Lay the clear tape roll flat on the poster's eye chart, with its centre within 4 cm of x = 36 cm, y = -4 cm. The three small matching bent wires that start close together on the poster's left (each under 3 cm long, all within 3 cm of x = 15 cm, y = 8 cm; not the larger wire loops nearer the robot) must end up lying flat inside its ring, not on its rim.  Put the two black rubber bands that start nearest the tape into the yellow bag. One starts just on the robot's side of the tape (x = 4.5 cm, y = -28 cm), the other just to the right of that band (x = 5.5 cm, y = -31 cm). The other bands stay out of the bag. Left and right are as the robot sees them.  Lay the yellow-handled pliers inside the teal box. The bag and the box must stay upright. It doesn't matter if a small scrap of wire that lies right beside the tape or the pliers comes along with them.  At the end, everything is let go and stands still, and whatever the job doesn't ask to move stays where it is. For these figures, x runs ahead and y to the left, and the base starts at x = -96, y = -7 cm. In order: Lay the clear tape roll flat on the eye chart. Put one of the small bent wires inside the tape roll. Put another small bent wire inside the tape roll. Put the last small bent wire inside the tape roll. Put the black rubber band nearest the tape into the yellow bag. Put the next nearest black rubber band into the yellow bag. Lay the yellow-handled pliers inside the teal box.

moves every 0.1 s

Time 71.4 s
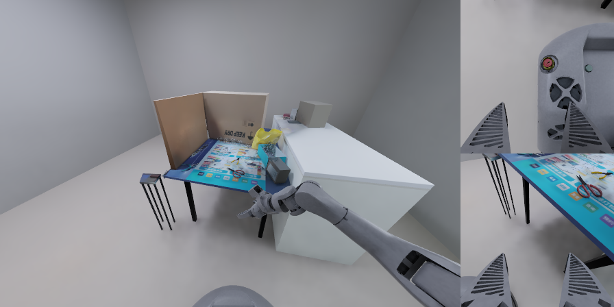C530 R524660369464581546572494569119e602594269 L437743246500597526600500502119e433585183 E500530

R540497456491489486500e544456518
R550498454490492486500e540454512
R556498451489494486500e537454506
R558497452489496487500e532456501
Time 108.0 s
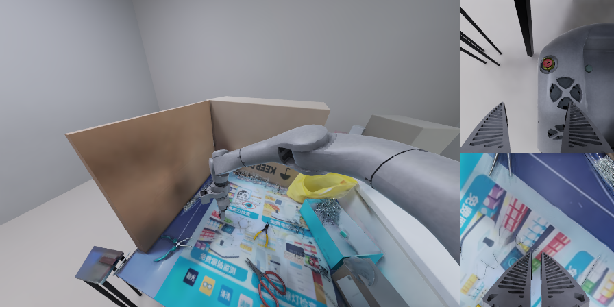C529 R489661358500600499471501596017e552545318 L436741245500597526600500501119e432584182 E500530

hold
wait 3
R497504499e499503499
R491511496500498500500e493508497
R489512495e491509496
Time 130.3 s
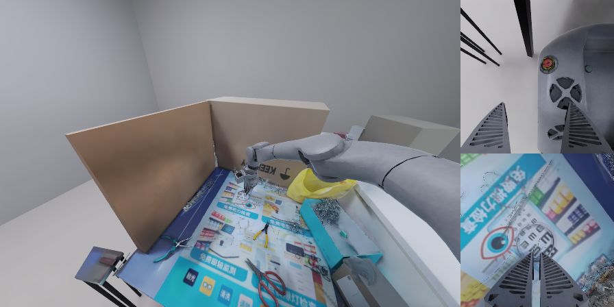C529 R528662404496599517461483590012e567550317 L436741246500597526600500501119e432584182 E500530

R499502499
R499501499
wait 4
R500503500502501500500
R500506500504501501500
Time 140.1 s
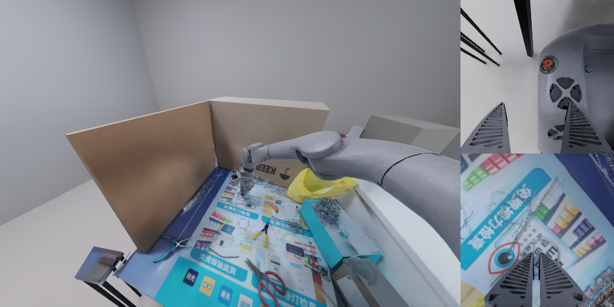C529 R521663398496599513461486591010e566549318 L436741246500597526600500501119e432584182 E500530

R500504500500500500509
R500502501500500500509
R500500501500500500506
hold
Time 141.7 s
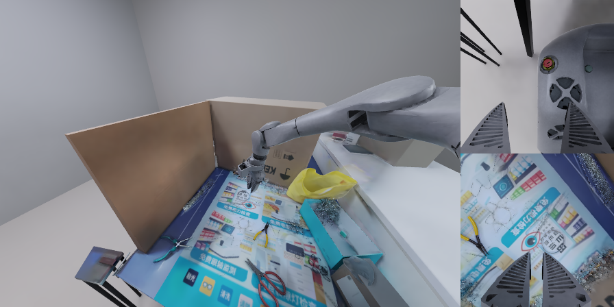C529 R530636384495599513460486590024e588521316 L436741246500597526600500501119e432584182 E500530

R503501500
R503501500
R502500500
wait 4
R503502499500502500500e502500499
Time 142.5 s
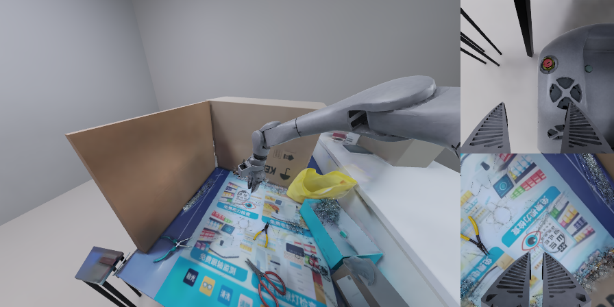C529 R530636384496599513461486591024e589521315 L436741246500597526600500501119e432584182 E500530

R510506496500506502500e510499496
R519512492500511505500e520498491
R530517486501516506500e530498486
R540520479501521506500e536498481
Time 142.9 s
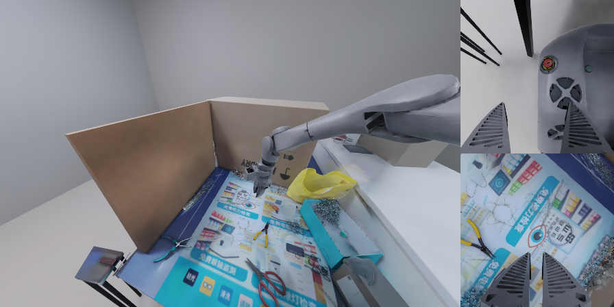C529 R540642380492599515480484597024e597520311 L436741246500597526600500501119e432584182 E500530

R548523468499525506500e540500475
R554525458498527504500e541502471
R556527445497528502500e541503466
R553526432495527501500e539505463
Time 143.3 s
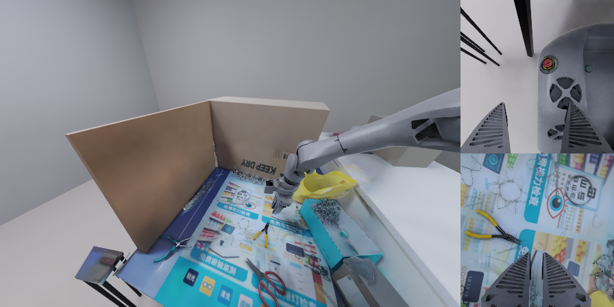C529 R562654360493599514519488597024e612521299 L436741246500597526600500501119e432584182 E500530

R545523423494524499500e535507461
R535518419493521498500e530509462
R525513419492517498500e525509464
R515508430493513499500e519508469
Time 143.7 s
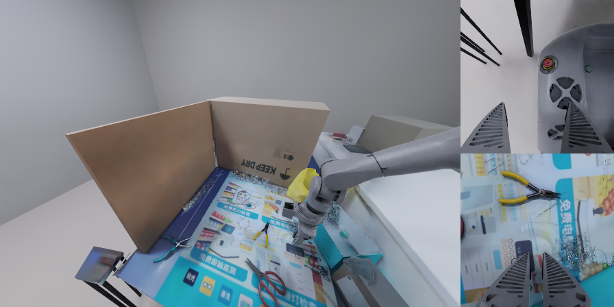C529 R576661327499600504546497589024e624524286 L436741246500597526600500501119e432584182 E500530

R507504446495508499500e513507476
R501501469497504500500e507505486
R499500488e503502494
hold
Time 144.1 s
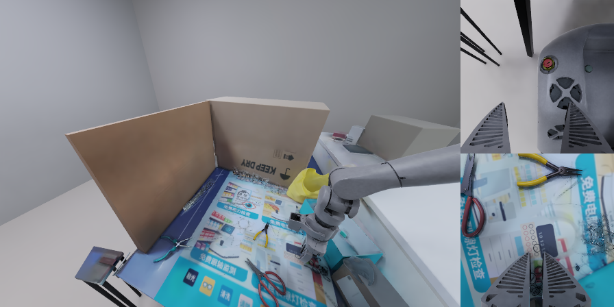C529 R577662315499600500551500586024e627526280 L436741246500597526600500501119e432584182 E500530

hold
hold
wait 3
R500500500500500500490
R500500501500500500490
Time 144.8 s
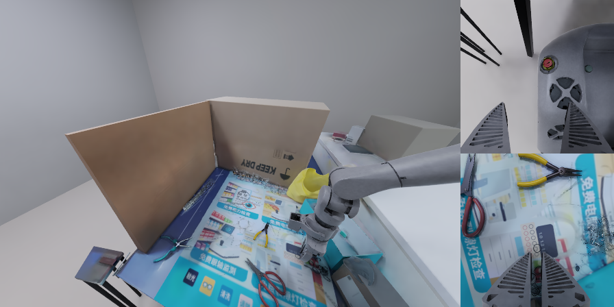C529 R577662315499600500551500586016e627526280 L436741246500597526600500501119e432584182 E500530

R500500501500500500495
hold
hold
hold
R497504502500501500500e498503505
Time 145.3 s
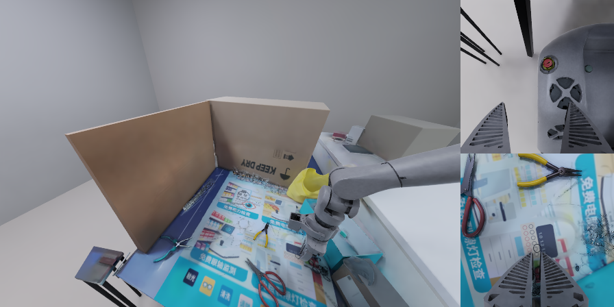C529 R577662315500600500551500586013e627526280 L436741246500597526600500501119e432584182 E500530

R492510505500504500500e494508511
R490512504500504500500e494509513
R494508500e496506507
R497503499
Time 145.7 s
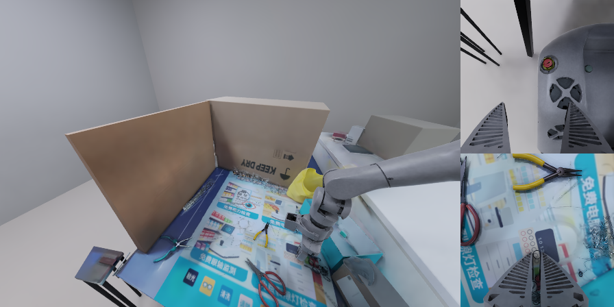C529 R575665316500600500554500584013e625528283 L436741246500597526600500501119e432584182 E500530

R498501501
R498501501
R498501501
R498500501
hold
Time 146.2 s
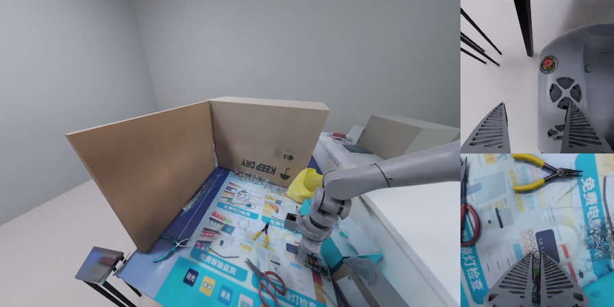C529 R575665317500600500554500584013e625528284 L436741246500597526600500501119e432584182 E500530

hold
hold
R500501501
R500502501
R500503500
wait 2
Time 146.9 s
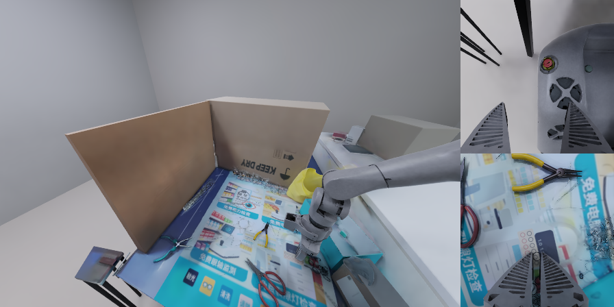C529 R574666317500600500555500584013e625529284 L436741246500597526600500501119e432584182 E500530

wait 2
R500501500500500500495
R500501500500500500495
R500501500500500500495
R500501500500500500495
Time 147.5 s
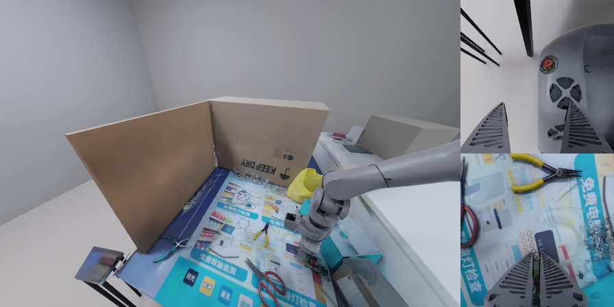C529 R575666317500600500555500584011e625529284 L436741246500597526600500501119e432584182 E500530

R500501500500500500495
R500501499500500500495
R500501499500500500509
hold
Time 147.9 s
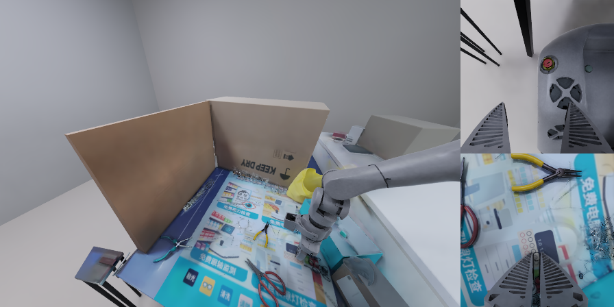C529 R574666317500600500555500584011e625529284 L436741246500597526600500501119e432584182 E500530

hold
hold
R504488503500502500500
R507476506501504501500
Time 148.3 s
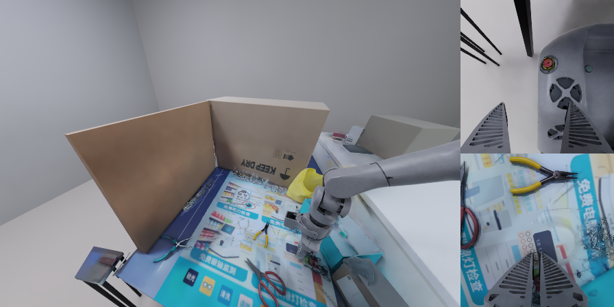C529 R575663318499600501556500583011e626528282 L436741246500597526600500501119e432584182 E500530

R515463513502509501500
R521456519503514502500
R524454524504515502500
R525454526504516502500
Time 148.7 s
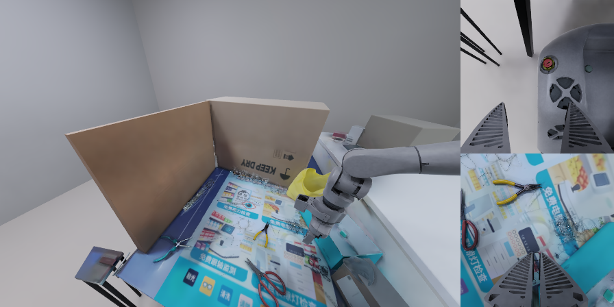C529 R583647325497600505570499571011e630525272 L436741246500597526600500501119e432584182 E500530

R527456527504516502500e505486479
R529459529504515502500e504483483
R530456538506515502500
R532460534505516502500
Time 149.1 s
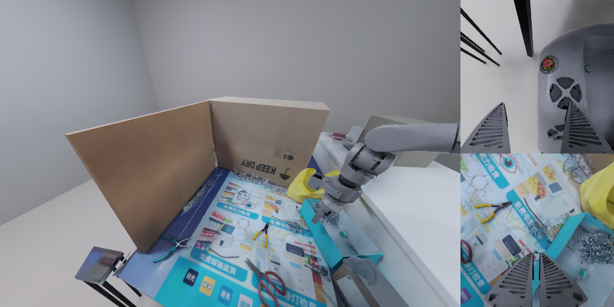C529 R594631337496599511584498554011e631520266 L436741246500597526600500501119e432584182 E500530

R533466530504516502500
R534468532504515502500e499480499
R535469532504515502500e498476503
R536463539506515501500
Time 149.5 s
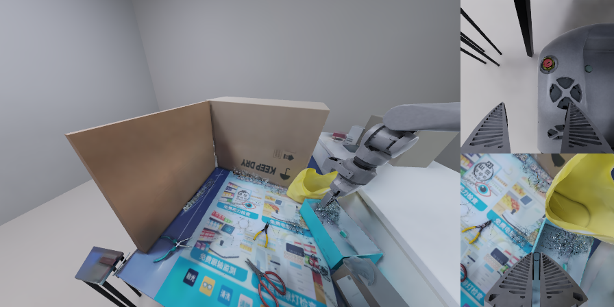C529 R607618349495598517594499534011e631515265 L436741246500597526600500501119e432584182 E500530

R535466536505515501500
R534468533503515502500
R534471529503515502500
R535474527502515501500
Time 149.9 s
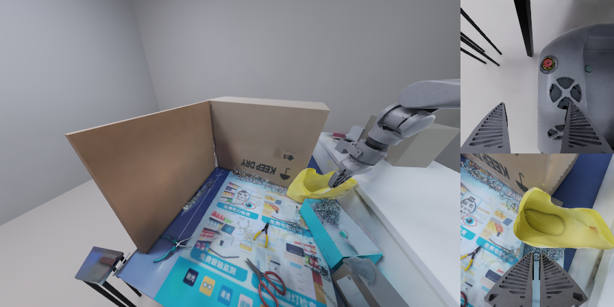C529 R621605364497597525599500512011e629509269 L436741246500597526600500501119e432584182 E500530

R529479521502512501500
R522484516501509501500
R510493506500504501500
R504499500
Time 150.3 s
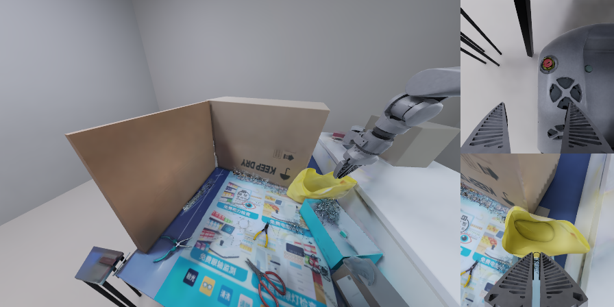C529 R627599370498596527600502502011e627506273 L436741246500597526600500501119e432584182 E500530

R501502497
R502502497
R502501497
R502501497
R501501498
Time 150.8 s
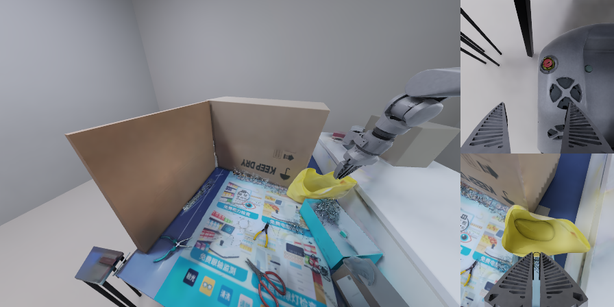C529 R628599370498596527600502502011e627507274 L436741246500597526600500501119e432584182 E500530

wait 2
R502502501499501500500e499500503
R505508506499502500500e497501508
R509516512499503499500e495504515
R512523521500504499500e492508521
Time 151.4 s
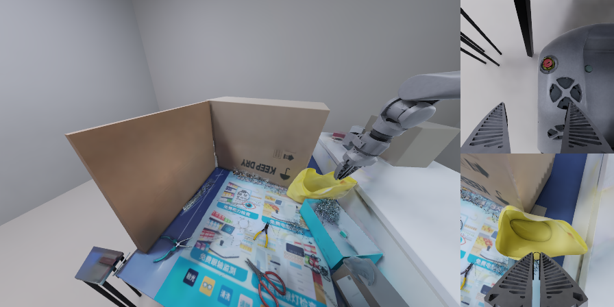C529 R631603373500597526600500499011e625508278 L436741246500597526600500501119e432584182 E500530

R513532526500504500500e489513527
R513540528500503500500e486519532
R513547529499502498500e484525534
R509554529e482532535
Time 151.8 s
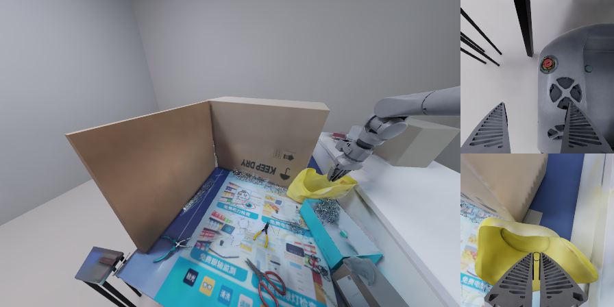C529 R635618385501597526600501495011e620516290 L436741246500597526600500501119e432584182 E500530

R504560526e481538532
R499562521500498499500e482542526
R493561516500497500500e483543519
R491558510500497500500e483542515
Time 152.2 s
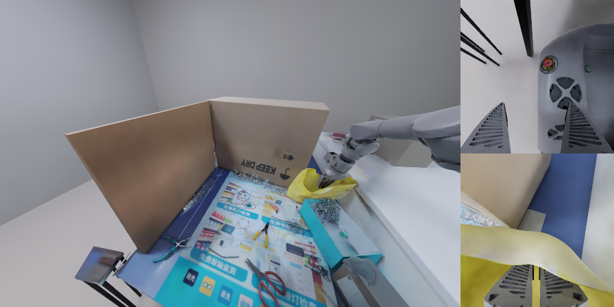C529 R634640394500596527600501497011e612531300 L436741246500597526600500501119e432584182 E500530

R490551507500497500500e485537511
R491541502e488530507
R493526501e492519504
R497512500e496508502
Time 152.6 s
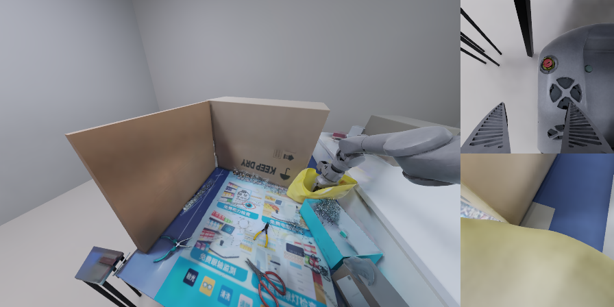C529 R631653394499597526600501499011e608541303 L436741246500597526600500501119e432584182 E500530

R501503501
R501500503
R500500503
R500500503
R500500503
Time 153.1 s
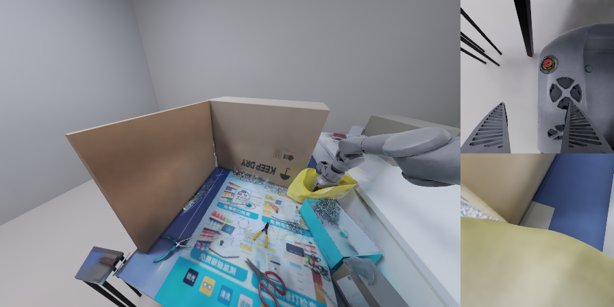C529 R631654395499597526600501499011e608541303 L436741246500597526600500501119e432584182 E500530

hold
hold
R500500501500499500520
R500500500500499500520
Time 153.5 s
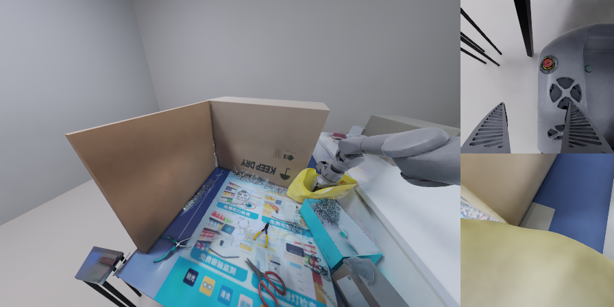C529 R631653395499596526600501500024e608541303 L436741246500597526600500501119e432584182 E500530

R500500500500500500512
hold
R501487497
R501476494
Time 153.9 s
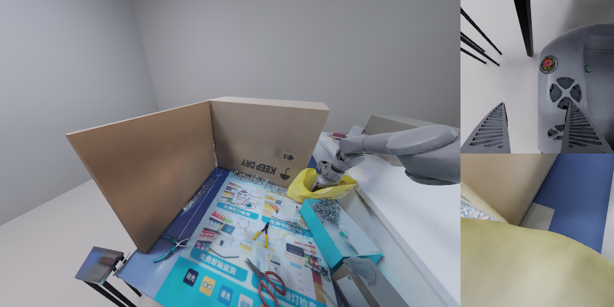C529 R631651395500596526600500500030e610538301 L436741246500597526600500501119e432584182 E500530

R500461490
R500451487
R500444487
R500443487
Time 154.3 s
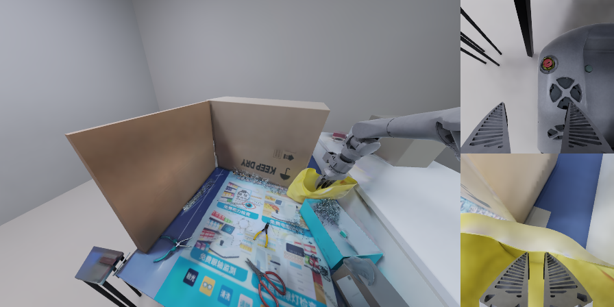C529 R631633389499597526600501500030e617525295 L436741246500597526600500501119e432584182 E500530

R501443486
R501443486
R496445485
R491447483
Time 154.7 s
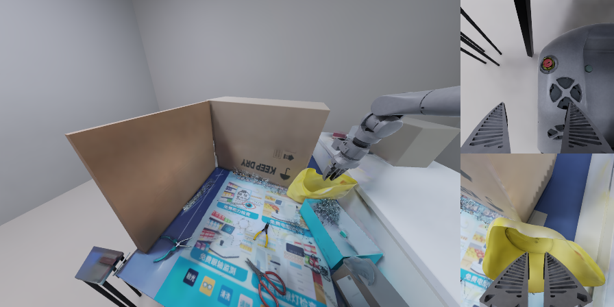C529 R630611383500596526600500500030e621514287 L436741246500597526600500501119e432584182 E500530

R476456480
R465463478e507474477
R459467477e505473477
R459460484
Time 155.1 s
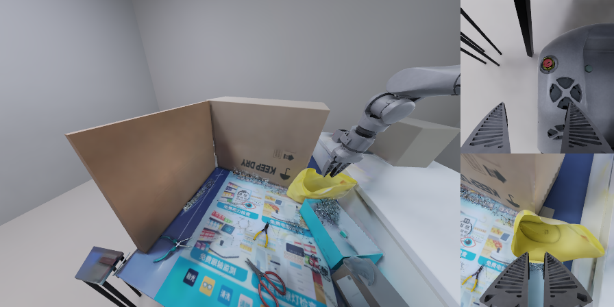C529 R617598373499597525600501499030e624505279 L436741246500597526600500501119e432584182 E500530

R460462484
R461466482
R467471486
R474476490
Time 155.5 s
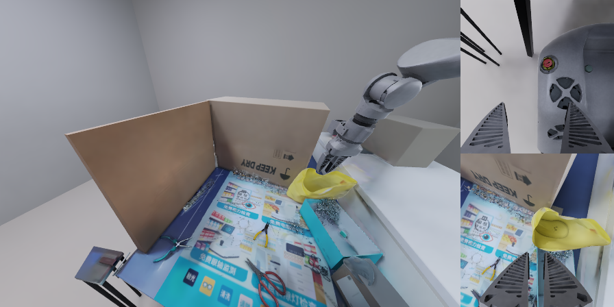C529 R603587366499597526600501499030e624497273 L436741246500597526600500501119e432584182 E500530

R487487495
R496494499
hold
hold
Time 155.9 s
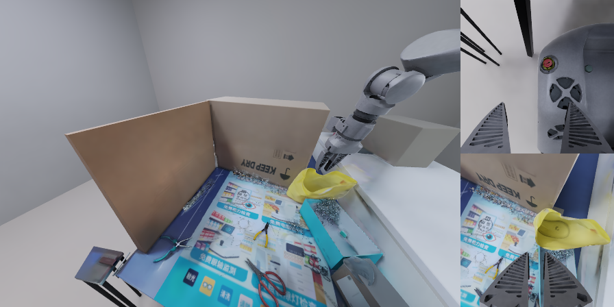C529 R601584366499596526600501500030e624496272 L436741246500597526600500501119e432584182 E500530

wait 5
R499508498499499500500e501503502
R498529491496495498500e502512506
R496556480492491496500e504523510
R491579466489488496500e506534512
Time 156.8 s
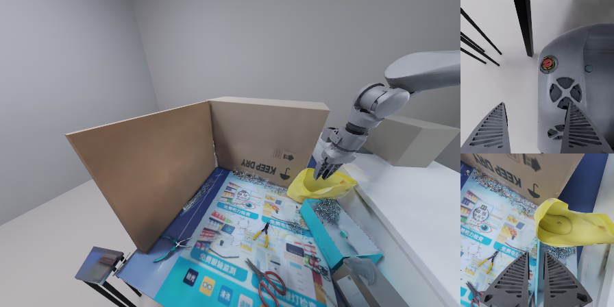C529 R600598361501598520600497508030e625501274 L436741246500597526600500501119e432584182 E500530

R488594455488484496500e508543510
R484599446488482497500e508548506
R480598438488481498500e508551501
R477590435490481499500e507550495
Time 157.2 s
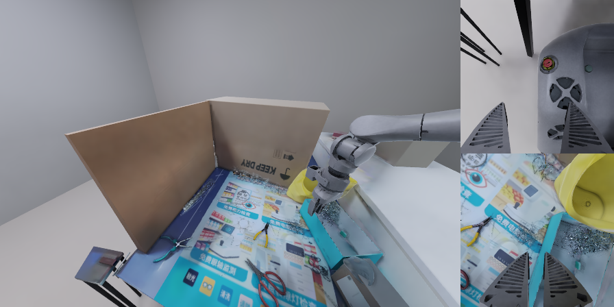C529 R594635342504600508594493535030e628519276 L436741246500597526600500501119e432584182 E500530

R476580434492483501500e507547489
R475566438493485503500e506541484
R478551447495487503500e505533484
R483537457497491503500e503523485
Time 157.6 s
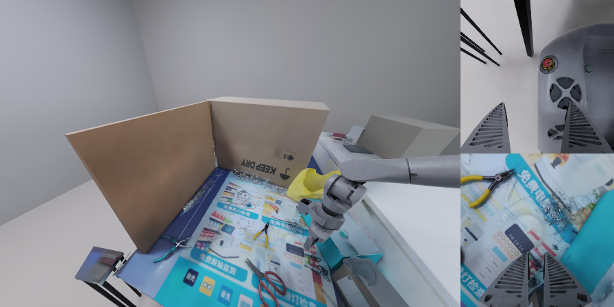C529 R586658321501600502584498554030e630533271 L436741246500597526600500501119e432584182 E500530

R489521472498495502500e502514489
R495509489e501506496
R500503497
R502501500
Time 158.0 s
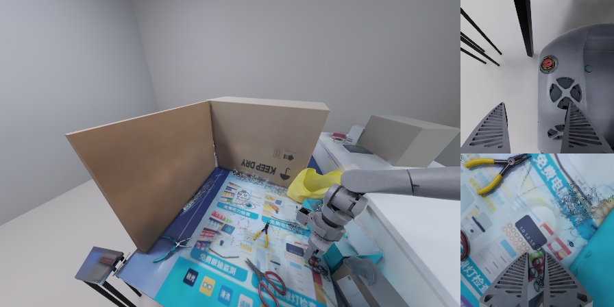C529 R583662316499600500583501556030e630536269 L436741246500597526600500501119e432584182 E500530

R502500502
R502500502
R502500502
hold
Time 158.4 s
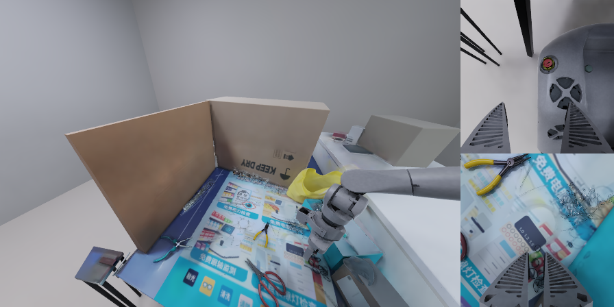C529 R584662316500600500583500556030e630537269 L436741246500597526600500501119e432584182 E500530

hold
hold
hold
R500501499500500500481
R500501500500500500481
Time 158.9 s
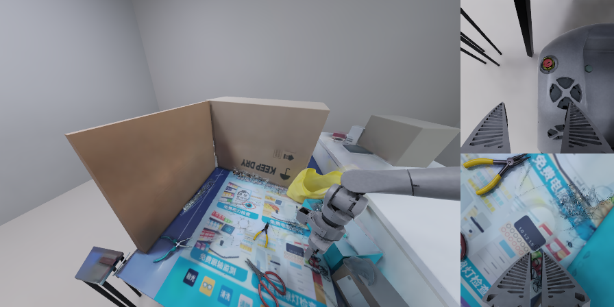C529 R584662316500600500583500556014e630537269 L436741246500597526600500501119e432584182 E500530

R500500500500500500491
hold
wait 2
R498503503500498500500e498499506
R495510509500494500500e495499516
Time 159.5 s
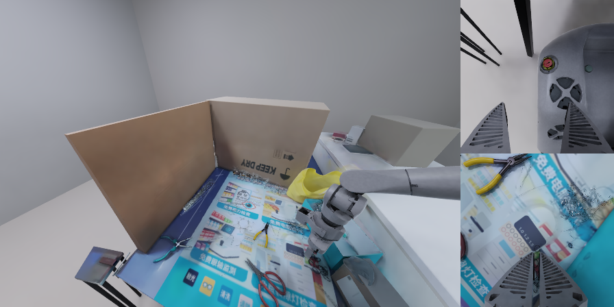C529 R583663317500600500581500558009e630536270 L436741246500597526600500501119e432584182 E500530

R494512511500494500500e494500518
R496507505500497500500e496500510
R498503500
hold
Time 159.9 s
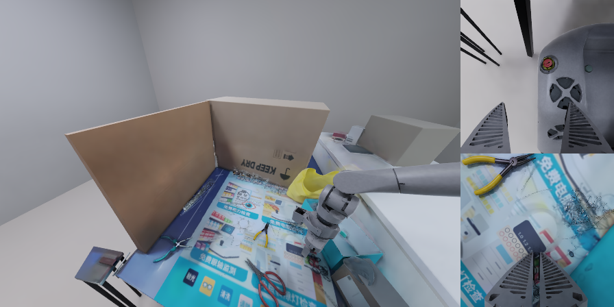C529 R582665319500600500579500562009e629536274 L436741246500597526600500501119e432584182 E500530

hold
hold
R499502500
R499502500
R499502500
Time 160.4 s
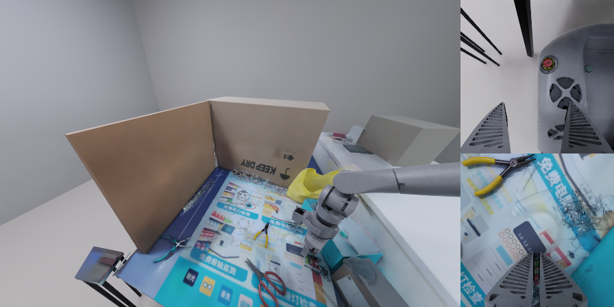C529 R582666319500600501579500562009e629536274 L436741246500597526600500501119e432584182 E500530

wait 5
R501501500
hold
hold
hold
hold
R501501500500500500495
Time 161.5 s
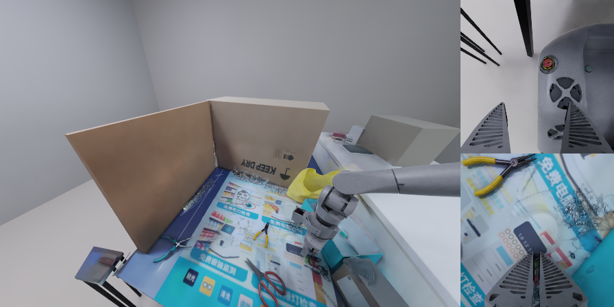C529 R582666319500600501579500562008e629536275 L436741246500597526600500501119e432584182 E500530

R501501500500500500495
R501501500500500500495
R500501500500500500495
R500501500500500500495
R501501500500500500509e499496503
Re499496502
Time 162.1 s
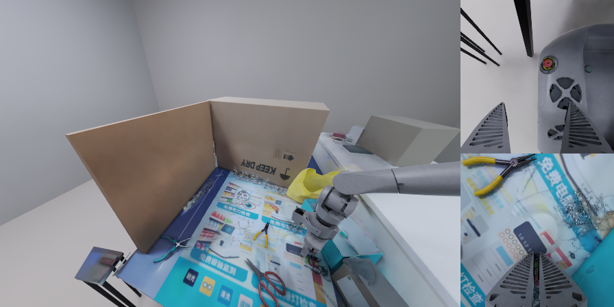C529 R582666319500600501579500562008e629536275 L436741246500597526600500501119e432584182 E500530

hold
hold
hold
R503489503500501500500
R506477506501503500500
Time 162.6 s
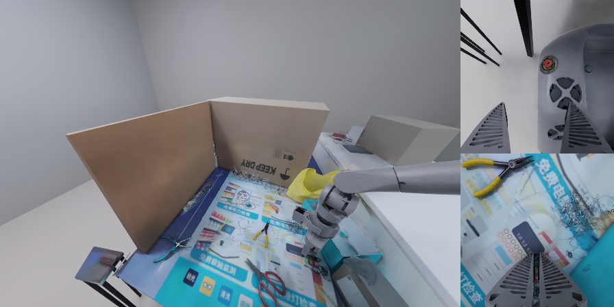C529 R583664320500600501579500561008e629535274 L436741246500597526600500501119e432584182 E500530

R512464513502506501500
R517457521503509502500
R519454526504511502500e505486483
R520454526505511502500e504485486
